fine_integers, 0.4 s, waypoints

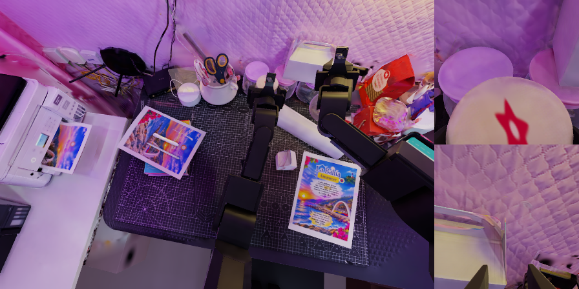R 708 -50 281, 96 -17 -23, -11 -96 27, 25. L 678 138 166, 91 -2 -41, -2 -100 0, 76. Camera 232 195 828, 30 12 -94, 15 -99 -8
70777,-4963,28094,22582,1118,17474,2510,67795,13806,16565,26292,-292,17006,7570

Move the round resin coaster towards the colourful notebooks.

70508,-4374,27221,22827,1032,17245,2538,67807,13913,16544,26298,-275,17003,5462
